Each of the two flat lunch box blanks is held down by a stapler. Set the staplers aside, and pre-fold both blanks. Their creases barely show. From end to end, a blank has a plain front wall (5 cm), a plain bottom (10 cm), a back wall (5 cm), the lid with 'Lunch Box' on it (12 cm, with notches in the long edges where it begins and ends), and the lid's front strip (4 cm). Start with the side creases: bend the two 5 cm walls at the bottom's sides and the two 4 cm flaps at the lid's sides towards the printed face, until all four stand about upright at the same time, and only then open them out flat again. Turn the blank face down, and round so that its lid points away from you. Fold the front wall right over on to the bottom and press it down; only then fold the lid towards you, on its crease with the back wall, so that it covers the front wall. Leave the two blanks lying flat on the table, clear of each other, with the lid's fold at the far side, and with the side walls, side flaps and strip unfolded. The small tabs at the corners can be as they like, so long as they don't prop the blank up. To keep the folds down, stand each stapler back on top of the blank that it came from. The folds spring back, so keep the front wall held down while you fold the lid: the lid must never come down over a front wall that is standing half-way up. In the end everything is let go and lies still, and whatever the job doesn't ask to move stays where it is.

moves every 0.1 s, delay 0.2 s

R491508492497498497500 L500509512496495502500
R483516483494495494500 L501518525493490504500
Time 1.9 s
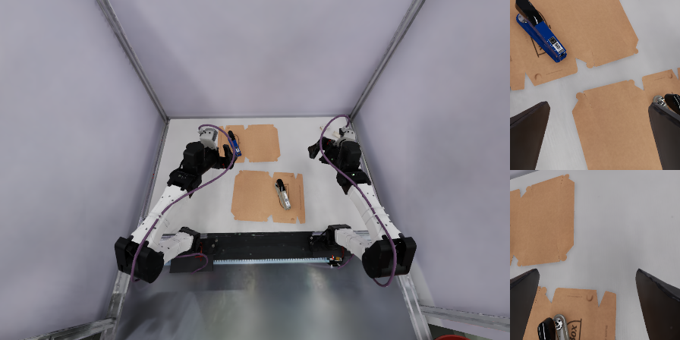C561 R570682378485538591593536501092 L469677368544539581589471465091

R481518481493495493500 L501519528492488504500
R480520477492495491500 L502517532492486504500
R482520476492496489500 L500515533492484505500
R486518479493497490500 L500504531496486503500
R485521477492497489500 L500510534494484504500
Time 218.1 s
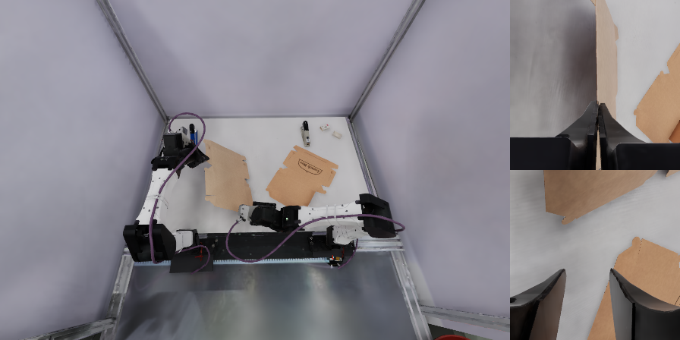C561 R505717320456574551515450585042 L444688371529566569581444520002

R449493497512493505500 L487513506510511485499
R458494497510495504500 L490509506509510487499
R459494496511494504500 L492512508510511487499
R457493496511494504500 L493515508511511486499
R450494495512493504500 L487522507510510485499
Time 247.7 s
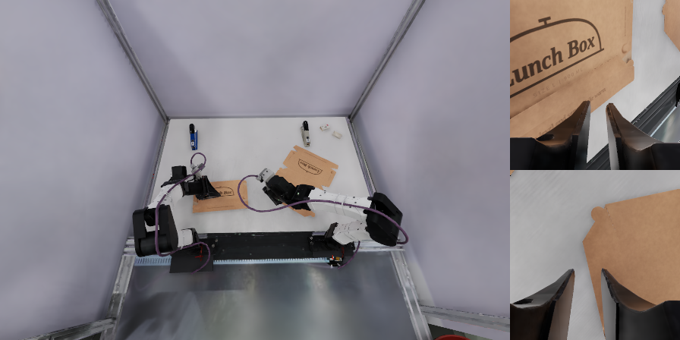C561 R522719340466577554573486567028 L457723341569564534569427498016

R542481515500534508507 L531485515507493497506
R542482514500534507505 L531484516507493497500
R543482513500533507507 L532484516507492497505
R542482512501533506500 L532483516508492497500
R542482512501532506507 L532483516508492497500
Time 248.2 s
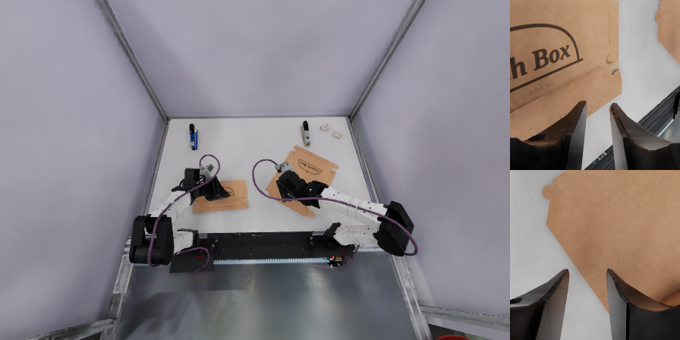C561 R536716341479580556593498537037 L467724341566565537570429500023

R542483511500532506500 L532482516508492496500
R543484512500532506507 L532481516508492496505
R542483510500531506500 L533482515508493495505
R539482509499530506506 L534482515508493495506
R538482509499529507500 L535483515507493495500
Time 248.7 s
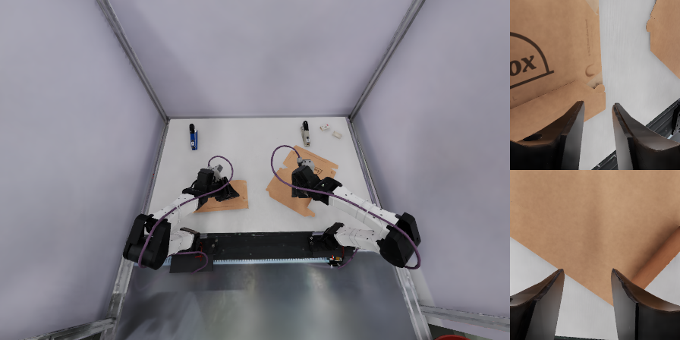C561 R551714342494584554600506501047 L478725341562567542573432501028

R537481510499529507507 L535484514507493495500
R535477511501528507505 L536482515507493494500
R533476512502527507507 L537478517508492493505
R533477513502527506500 L539475519509492493505
R524492513503519503500 L541471520509493492506
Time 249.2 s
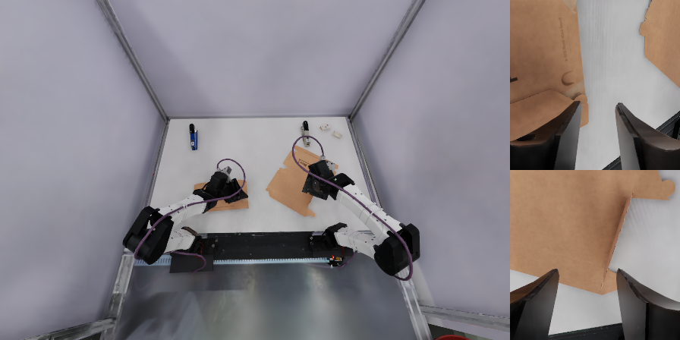C561 R566715341506589544593511465056 L487727340557569544576435503033

R515505512504511499500 L543470520509493491500
R507516512504504496492 L541470519509493491500
R505522512504502495492 L538472517508493491500
R505518516507502495494 L535472516508494491500
R503505521510502496500 L529471516507495490500
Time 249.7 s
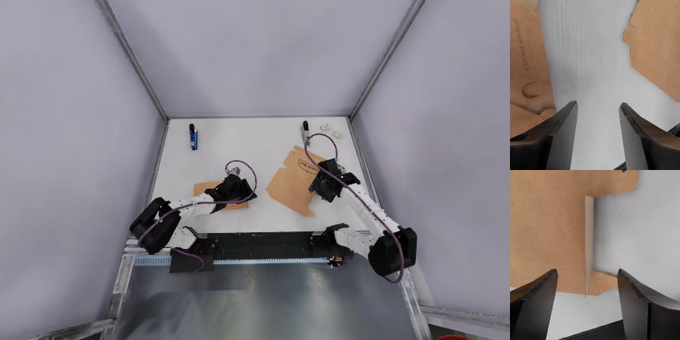C561 R573719339510593536584511447055 L497728341553569548578437504039

R503501523511502496500 L527472515507496490505
R504499523511502495500 L526472514506497489505
R505502521510502495500 L527472513506497490500
R506502519509502494500 L527472512506498490500
R507500520509502494500 L526472511506498490500
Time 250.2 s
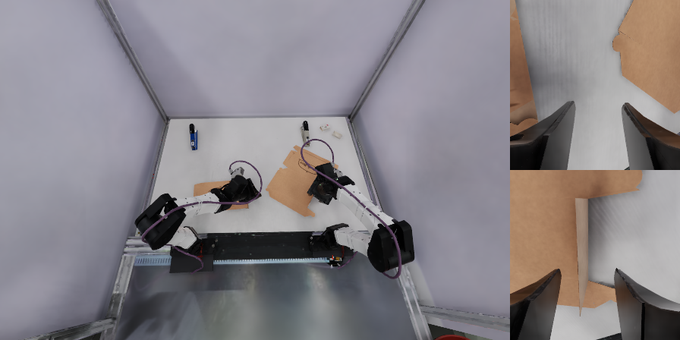C561 R572726339510593535584511447052 L501728342551569552578438506044

R507499521509502494500 L525473511506498490500
R507499520509502494500 L525473510506498490500
R507498520509502494500 L525473510506498489500
R508495520509502494500 L524472511505499489500
R507493520510502494500 L522472511505499489500
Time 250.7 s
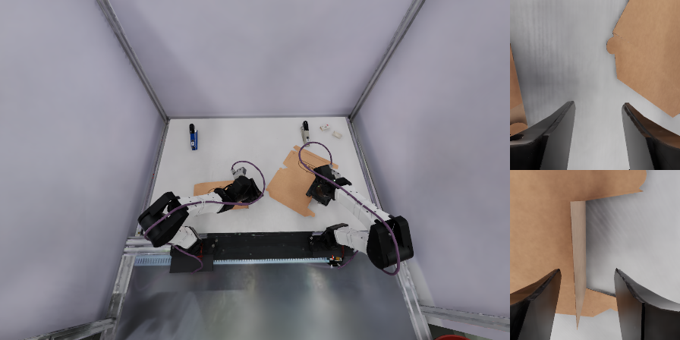C561 R572730338511593534584510447052 L503728342549569553579439506044

R507491520510502494500 L521472511505499489500
R508491519509502494500 L520472510505499489500
R508490518509502494500 L519473510505499489500
R508490518509502494500 L518475509505499490500
R508491517508502494500 L513481505504500493500
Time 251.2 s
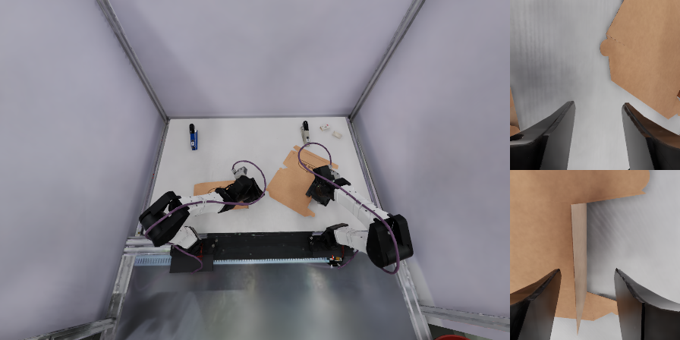C561 R572731339511593535584510447052 L505726343550567554577437506044

R507491514507502495500 L507489502502500496500
R505493511505501496500 L502495500
R503493508504501497500 L500498500
R501494506
R500495504
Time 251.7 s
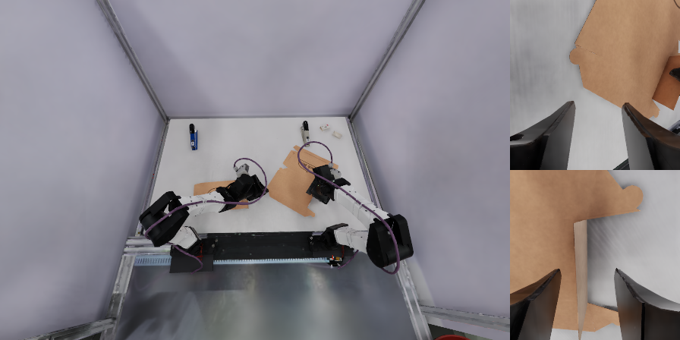C561 R574730342516591540584509446052 L510721345555561557573431504044

R499497502
hold
hold
hold
hold
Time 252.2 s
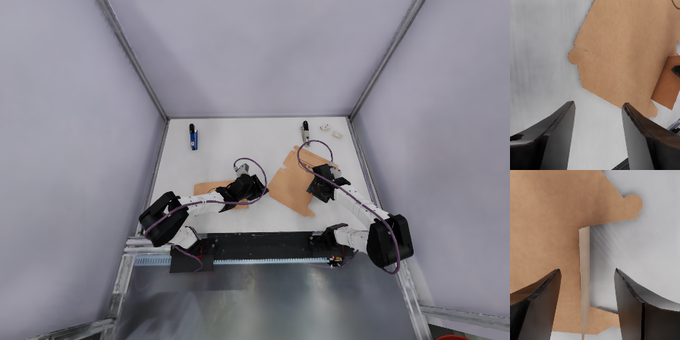C561 R574729344517589541584509446052 L510721345555561557572431504044

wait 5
R501502498498500499474
R502504498496499496474
R502505498495499495463
R502506497494500493480
R504506495494501493480
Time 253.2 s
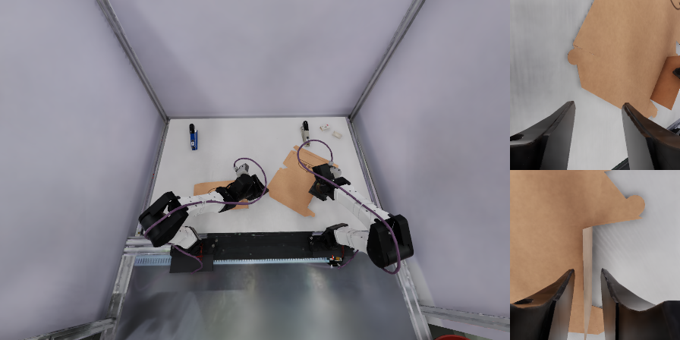C561 R573728344517589542584509447023 L510721345555561557572431504044

R505505495495501494494
R507504497497495496500
R508503499497490496500
R508502501497482496500
R507501504498477498499
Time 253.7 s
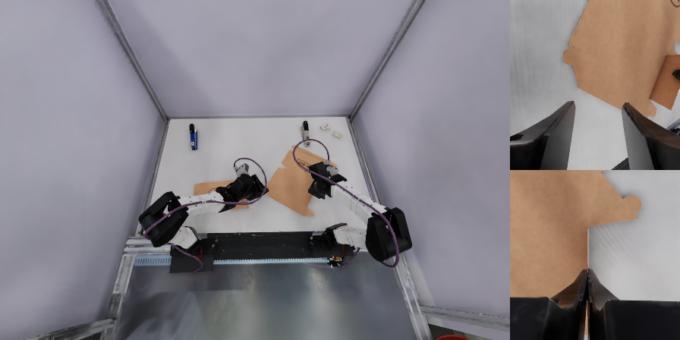C561 R573729345520590540586504448002 L510721345555561557572431504044

R504500507499473499499
R500499509499471500499
R496500509499469501499
R494501509499468501499
R494499510500469501499
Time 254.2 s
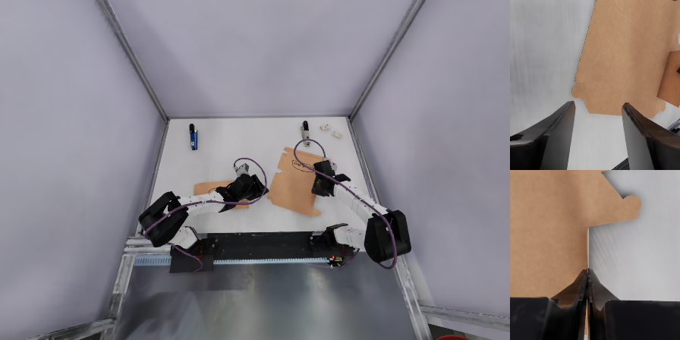C561 R575728346513590542595500469002 L510721345555561557572431504044

R492497512500470501499
R491486510500478502499
R490476508500485502499
R490469503500491502499
R492468497498494501499
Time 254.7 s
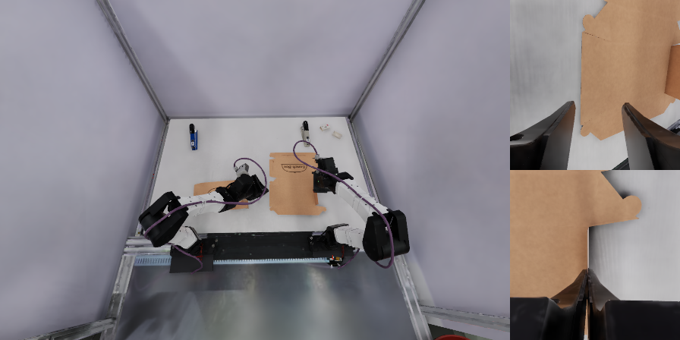C561 R574725350501590544600500498002 L509721345555561557572431504044

R488467492497496501499
R484467490496496501499
R483468489496497500499 L503505502
R486470489495500500499 L507510504
R499495489495501499499 L511515506
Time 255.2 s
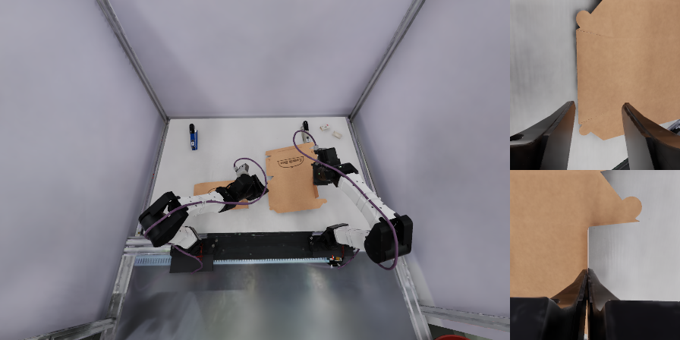C561 R570712353497588547600502504002 L509721345555561557572431504044

R511519491495502499499 L515517509
R520540491495502498499 L514514509
R523549493496501498499 L514507510503500497500
R516544499 L513504509503500495500
R508536504501497501499 L511504508503499496500
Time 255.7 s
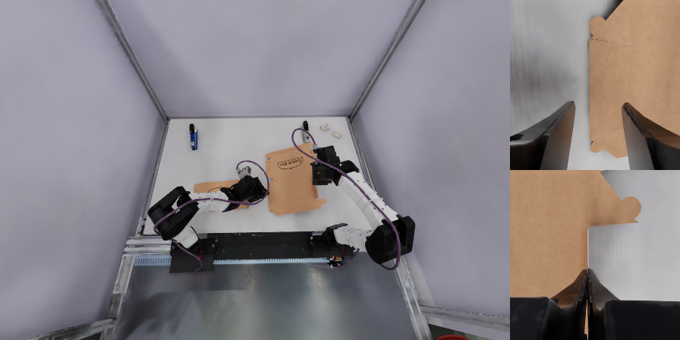C561 R569710350497590543600501503002 L511729345553565555575434505044

R502525506502497502499 L509504507502499496500
R501523505502497503499 L507504505502499497500
R501524503501497502499 L506504505502499497500
R502526501500497502499 L504505504
R501524500499497502499 L503506503
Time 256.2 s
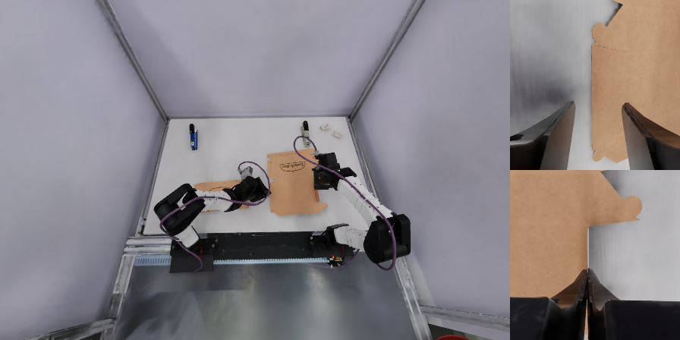C561 R573720350499590544600500502002 L513730346554563556574433504044

R500520500499497502499 L502506502
R500519500499498502499 L501507501
R500519499 L501509500
R500520498 L500511500
R500521497498498501499 L500511500
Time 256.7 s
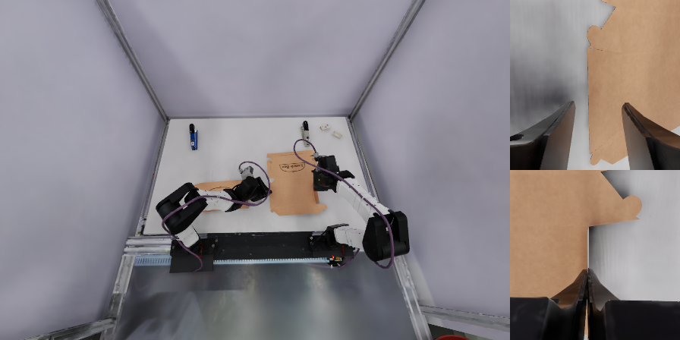C561 R573724350498590544600501503002 L514731347555561557573432503044

R500518497498498501499 L500510500
R500515497498498501499 L500507500
R500513497 L500506500
R500512497498498501499 L500506500
R500512496498498501499 L500506500
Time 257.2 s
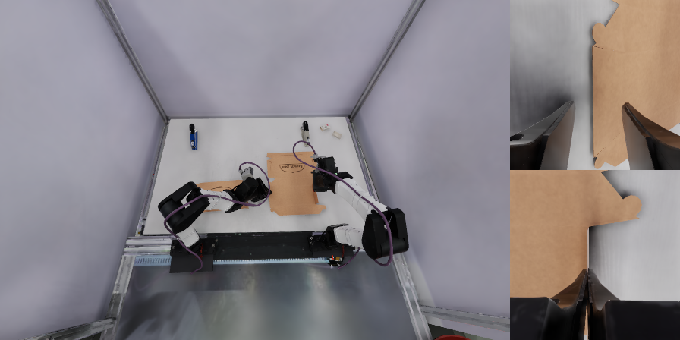C561 R573727351498590544600501503002 L514732347555561557573432503044

R500511495498498501499 L499506500
R500506497 L498506499
R500504497 L498506498
R500504497 L497507498
R500504497 L497507497498500502500
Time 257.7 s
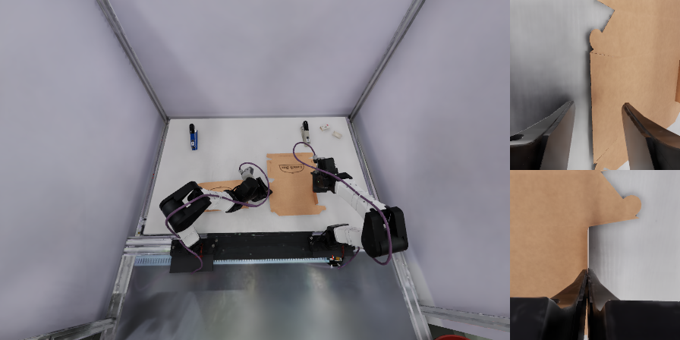C561 R573729351497590544600502504002 L515732348556559558571430502044

R499504497 L497506497498500502500
R500504497 L496506497498500502500
R500504497 L498496498498500503500
R500504497 L500485499498500502500
R500504497 L510482510499499503500
R500504497 L520481521501498502500
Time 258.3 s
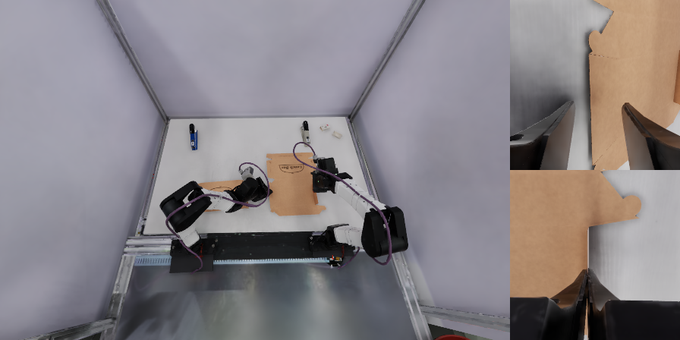C561 R573729351497590544600502504002 L515732348556559558571430503044

R500504497 L530478531504498500500
R500504497 L535484538506497498500
R500504497 L534490540507497498500
R499504496 L531489537507497496500
R496504494498498501499 L526494528507499495500
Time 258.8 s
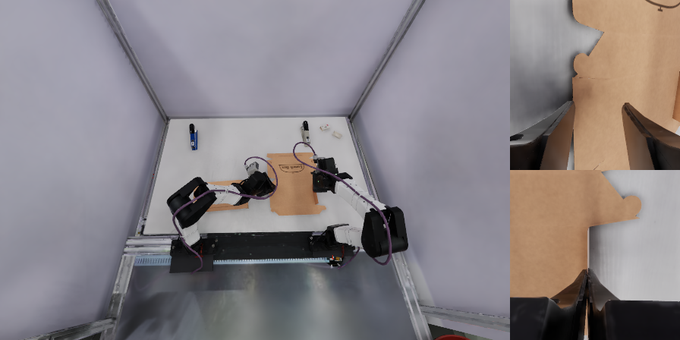C561 R574729351498590545600501503002 L521732355550564559575434507044

R491504492497496503499 L517503517505500495500
R491492492497497503499 L509506509503501497500
R490479492497497503499 L504510505
R487465492496497503499 L501511502
R485455492497496503499 L499511500
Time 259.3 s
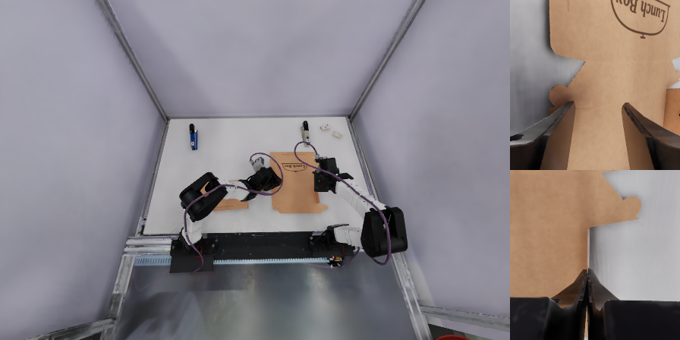C561 R576729352501589546600499501001 L528731363552556564571430504044

R485461492497496503499 L497511499498501503500
R484466491497497503499 L496511498498501504500
R484472490496498503499 L496511498497501504500
R483472490496498503499 L496511498497501504500
R484475490496498504499 L496511498497501504500
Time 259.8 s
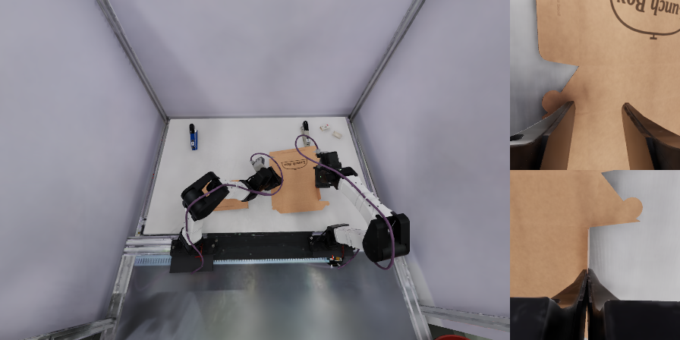C561 R574718352501589546600498502001 L529731364553555565570429503044

R485480490497498504499 L496511498497501504500
R486483490497498504499 L496511498497501504500
R486483490497498503499 L496511498497501504500
R485482490497498504499 L496511498497501504500
R485482490497498504499 L496511498497501504500
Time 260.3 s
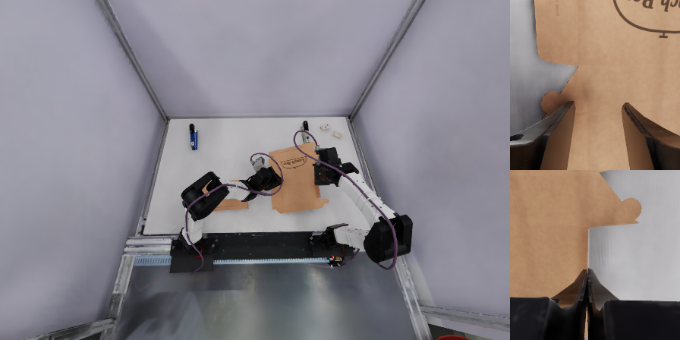C561 R572712352501589546600498502001 L529731364553555565570429503044

R486483491497497504499 L496511498497501504500
R487486491497497504499 L496511498497501504500
R488488491497497504499 L496511498497501504500
R489491491497497503499 L496511498497501504500
R489491491497497503499 L496511498497501504500
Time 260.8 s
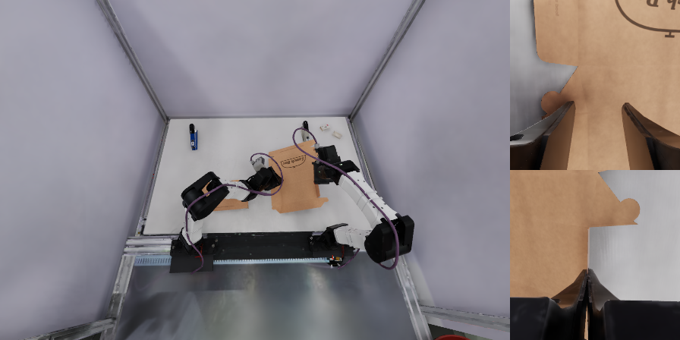C561 R571708352501589546600498501001 L529731364553555565570429503044

R490492491497497503499 L496511498497501504500
R490492491497497503499 L496511498497501504500
R491494492497497503499 L496511498497501504500
R493497492497498503499 L496511498497501504500
R495500492496498503499 L496511498497501504500
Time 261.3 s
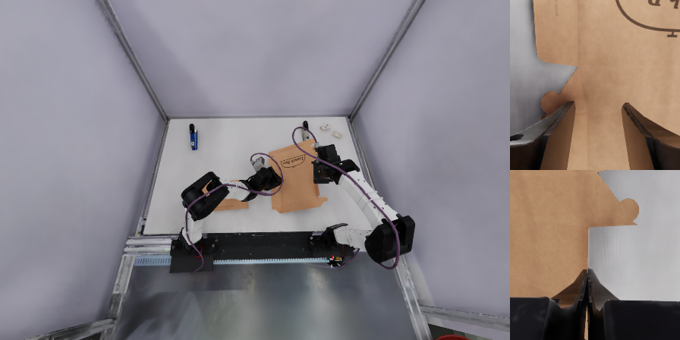C561 R570707352501589546600499501001 L529731364553555565570429503044

R496502492496498502499 L496511498497501504500
R496502493497498502499 L496511498497501504500
R497503493497498502499 L496511498497501504500
R497503495497498501499 L496511498497501504500
R498503496498498501499 L496511498497501504500
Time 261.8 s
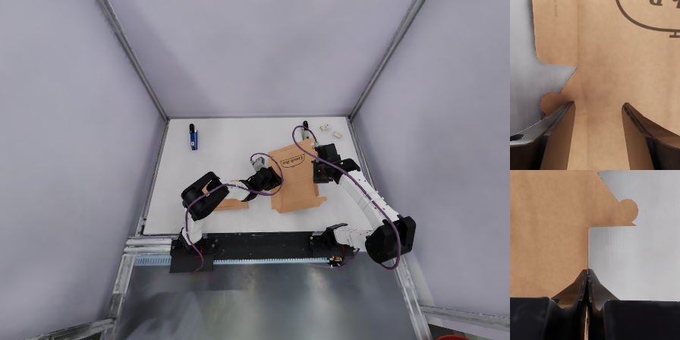C561 R569705352499589546600500502001 L529731364553555565570429503044

R499503497 L496511498497501504500
R499503498 L496511498497501504500
R499503498 L496511497497501504500
R499503498 L496511497497501504500
R499503499 L496511497497501504500
R500503499 L496511498497501504500
R500503499 L496511498497501504500
R500503499 L496511497497501504500
R500503499 L494499497497501504500
R500503498 L492488497497501504500
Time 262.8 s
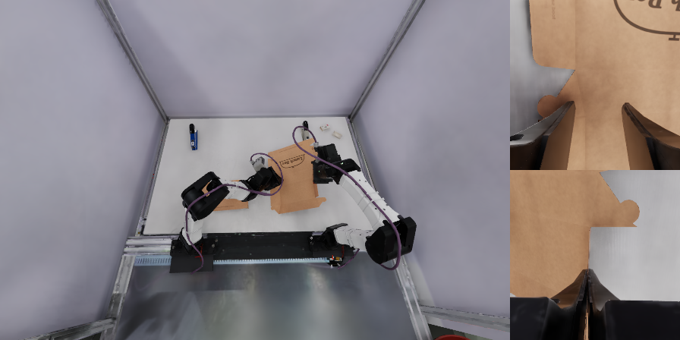C561 R568705351497589545600501503002 L529731364553554565570429503044

R500503498 L482480491497502504500
R501502499 L473472484497502503500
R506498506502503497499 L475470484498503501500
R517504514506507495499 L475471481500503498500
R524513518508508494499 L479472480501504495500
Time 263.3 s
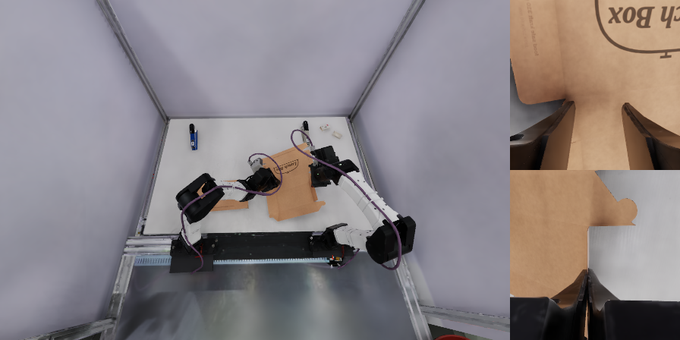C561 R564708346490592537599507510002 L524731359549562561575434506044

R526517518508508494499 L481477478501505494500
R526523520509507495499 L490481480502505493500
R522522524512506496499 L499482486503504492500
R519520526513505496499 L505483490504504492500
R517516527513505496499 L509483496505503491500
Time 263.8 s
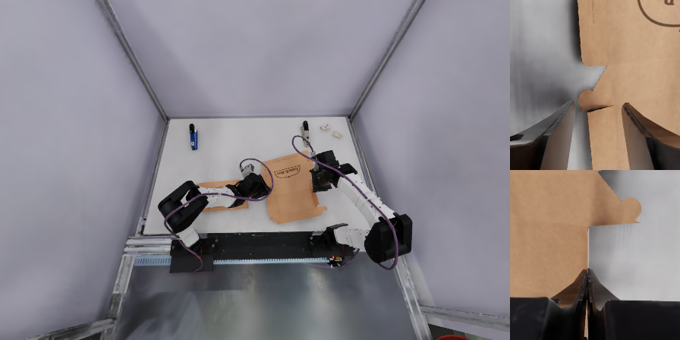C561 R568717343491594533599506509002 L513732349548567556577437508044

R514511529513505496499 L510487498504502492500
R514509528513506495499 L511490499504502493500
R514508526512506495499 L510492498503502494500
R514504525511507495499 L510493499503502494500
R513502525511507495499 L509496500502502495500
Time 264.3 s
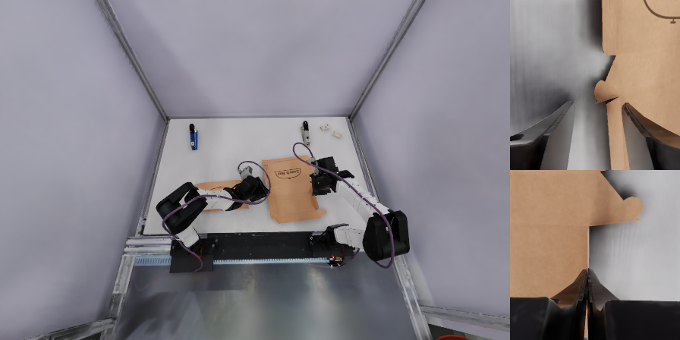C561 R570726344490594534599507510002 L512732348551565557576435507044

R513502525511507495499 L508499500502502496500
R513503523510507495499 L507502499501502497500
R514505521509507495499 L505505498501502498500
R515506519508507494499 L503506496
R515505516507507494499 L501506495
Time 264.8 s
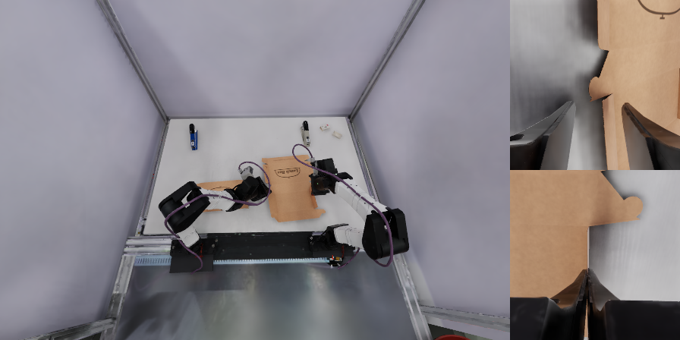C561 R570728346489592537599507510002 L514732349553561558573432505044

R515505514506507494499 L500507494
R516505512505507493499 L499507494
R516505511504507493499 L499507493498502501500
R516505510504507493499 L498507494498502502500
R516505510504508493499 L498507494498502502500
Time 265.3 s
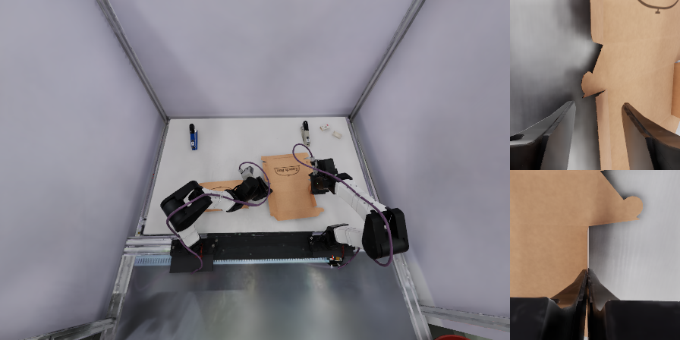C561 R569729347488591540599508511002 L515732349555559559571430504044

R516504510504508493499 L498507494498502502500
R517504510504508493499 L498507494498502502500
R517505510504508493499 L505507490498499502500
R517505510504508493499 L511507487498497502500
R517505510504508493499 L517507484498494502500
R517504510504508493499 L520508483498493502500
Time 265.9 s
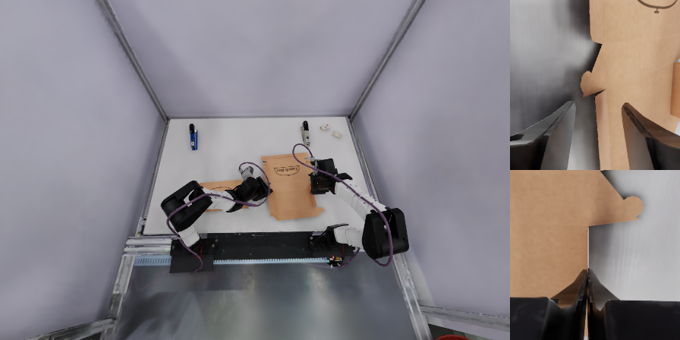C561 R569729347488591540599508511002 L516732349555558560571430504044

R517504510503508493499 L518509486496494507500
R517504509503508493499 L516510488494496512500
R517504510503508493499 L511511492491498518496
R517504509503508493499 L505512493490500523500
R517504509503508493499 L499512494489501527500
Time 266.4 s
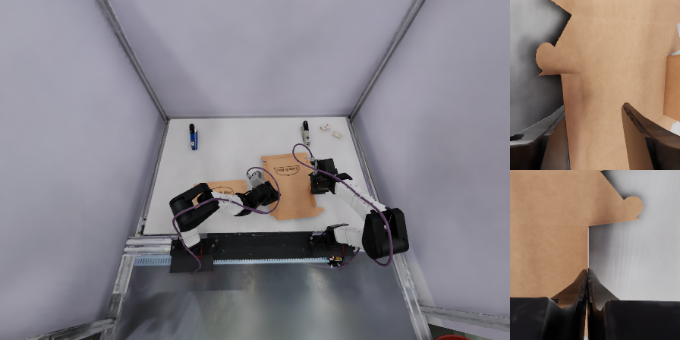C561 R569729348488591540599508511002 L526732344550560562573432507043

R516504508503507493499 L495511494490501528500
R516504507503507493499 L493511493490502529500
R516504507502507493499 L491510493490502530500
R515504506502507494499 L489509493490502530495
R515504506502507494499 L488509492490502530494
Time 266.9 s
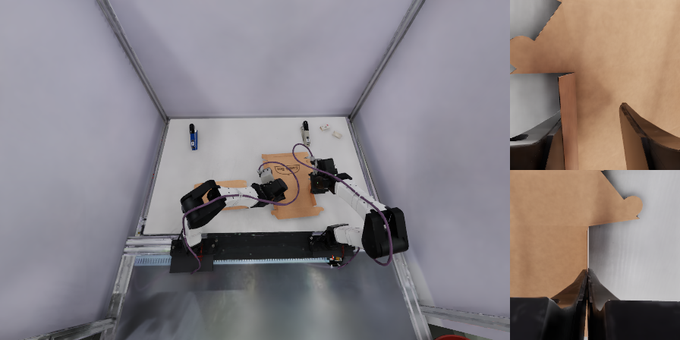C561 R569729348488591541599508511002 L529734344531577555588455513040

R515504505502507494499 L487506492491502528493
R515504505502507494499 L488501492492501526500
R514504505502507494499 L487496492494501521493
R514504505502507494499 L486489492496501516494
R514504505502507494499 L485488492497501511486
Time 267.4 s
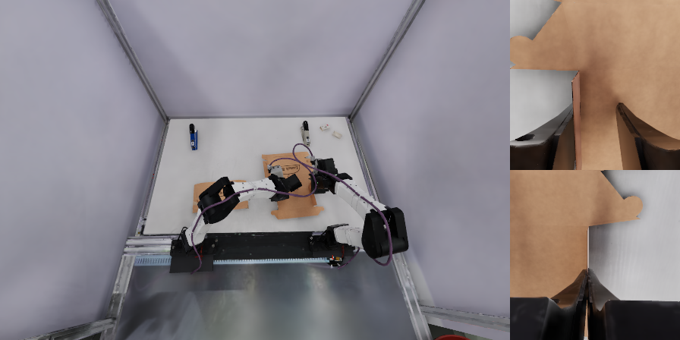C561 R570729349489590541599507511002 L529735344506588546598486514033

R514504505502507494499 L487486495499501507489
R514504505502507494499 L492487500500500503475
R514504505502507494499 L497487502502500501482
R514504505502507494499 L498487503502500500490
R515504505502507494499 L497488503
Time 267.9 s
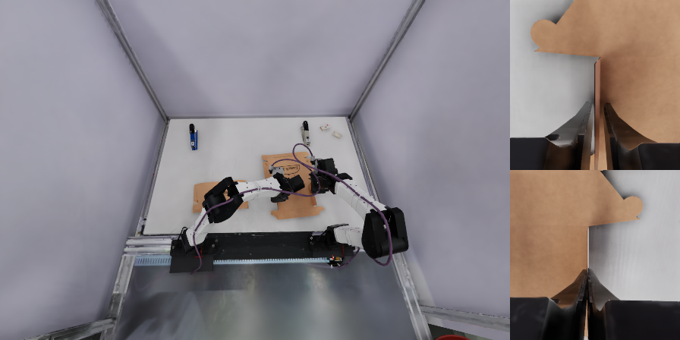C561 R570729349489590541599507511002 L525735341495591542599499514011

R515504505502507494499 L497488503
R515504505502507494499 L497488503
R515504505502507493499 L497488503
R515504505502507494499 L497488503
R515504504502508494499 L497488503
R515504504502508493499 L498489503
R515504504502508493499 L498490503
R515504504502508493499 L498492503
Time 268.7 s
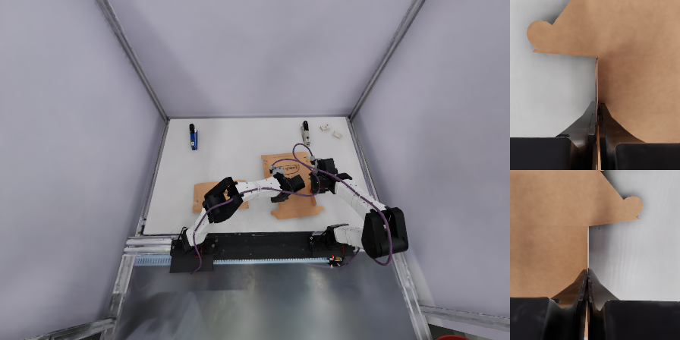C561 R569729349488590541599508511002 L525735341495591542599499513002

R517504505502508493499 L498495503
R517504505502508493499 L499498502
R517504505502508493499 L499500502
R516504504502508493499 L499501502
R516504504501508493499 L499501502
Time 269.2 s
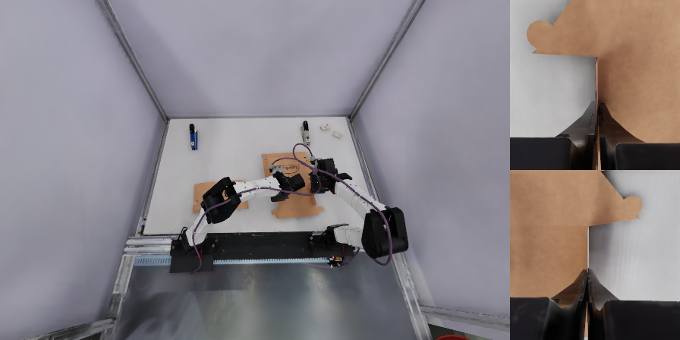C561 R569729349487590541599508512001 L525732341496590543599498513001

R516504504501508493499 L499501502
R517504504501508493499
R517504504501508493499
R516504504501508493499
R516504504501508493499
R517504504501508493499
R517504504501508493499
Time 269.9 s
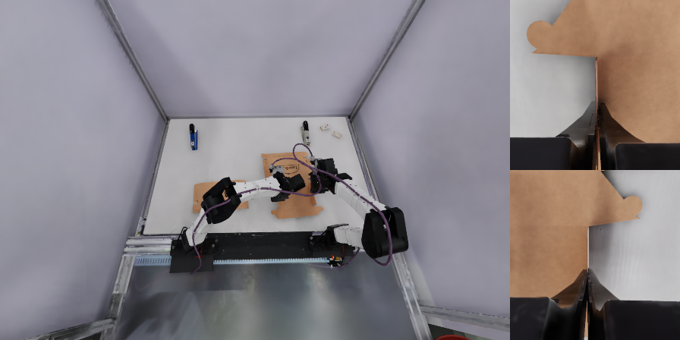C561 R569729349487590541599509512001 L525732341496590543599499513001

R513503504501508496499 L503491504500503500500
R509501504501508499499 L506481508499505499500
R510501504501508499499 L511467510499506498500
R511500504501508498499 L515457512499506497500
R512500504501507497499 L515466510499505496500
R513500503501506496499 L517469509499504496500
R514500502501505496499 L518473507498504497499
R515500501500505496499 L520476508498504497499
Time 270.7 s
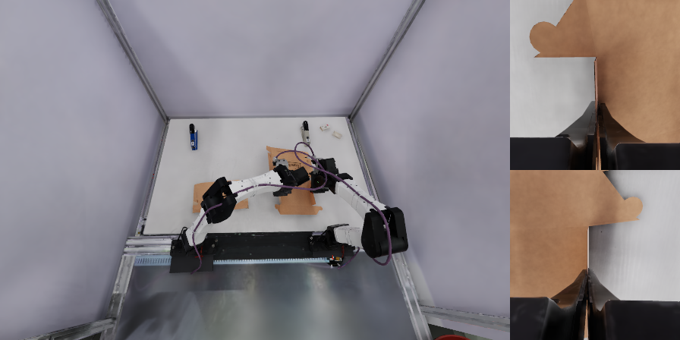C561 R569729350485590542599512509002 L527720344497590544600500508002

R517500500500505495499 L519485507498504498499
R517501498499504493499 L508508504497503501499
R517501498499503491499 L502523503497503502499
R517500498500503490499 L499536504497503501499
R517500499500503490499 L498543505497503501499
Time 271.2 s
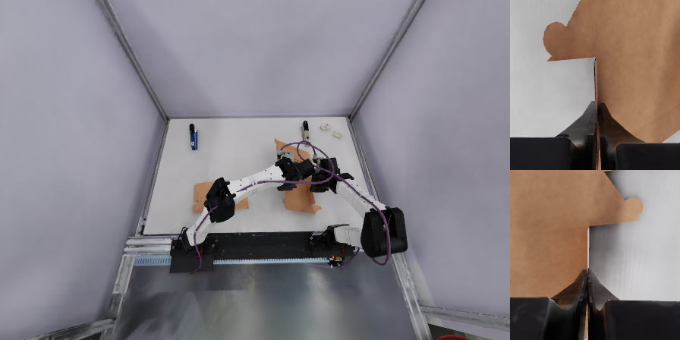C561 R569728350483589543599515507002 L532710346501589546600496506002

R518499502501504489499 L503538507499503498499
R518498504502504490499 L510521509500503494499
R517497505503504490499 L512516509500502493499
R517497504503503490499 L513513509500502493499
R515497504502503490499 L511515508500502493499
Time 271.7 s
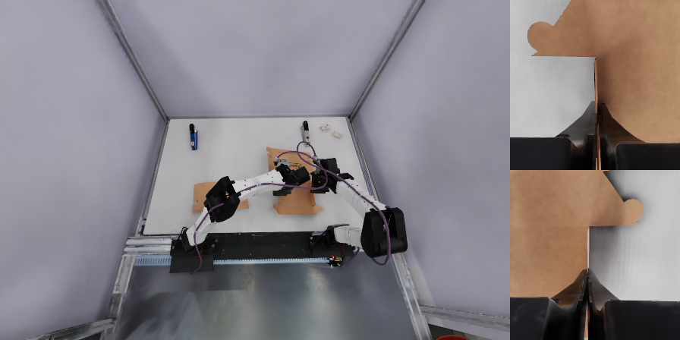C561 R569729349484590541599514506002 L526723344493590543600505505002

R512497503502503492499 L509515507500502495499
R509497502501502494499 L506514506499501496499
R508497502501502495499 L505511506499501496499
R506497501501502495499 L504513505498501497499
R504497501500501496499 L501515504
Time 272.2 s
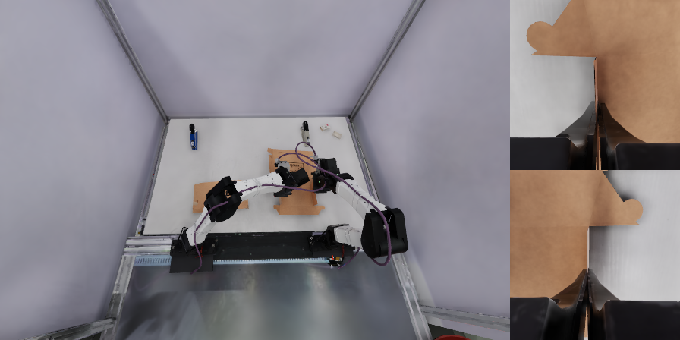C561 R572729350491590543600507505002 L529727345497589545600501504002

R503498500 L500514503
L499513503
L498511503497501500499
L498510503497501500499
L497510502497501500500
